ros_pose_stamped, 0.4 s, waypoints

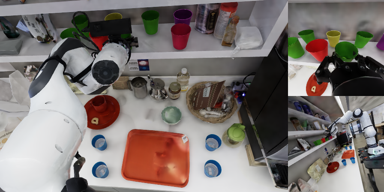R 759 -21 546, 91 6 -41, 7 -100 1, 67. Camera 138 -199 1029, 56 12 -82, 7 -99 -11
pose: {position: {x: 0.7589, y: -0.0211, z: 0.5459}, orientation: {x: -0.838, y: -0.031, z: -0.544, w: 0.015}}
gripper: {position: 0.0672}

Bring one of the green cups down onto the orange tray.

pose: {position: {x: 0.6529, y: -0.0284, z: 0.5572}, orientation: {x: -0.826, y: -0.150, z: -0.534, w: 0.097}}
gripper: {position: 0.0275}
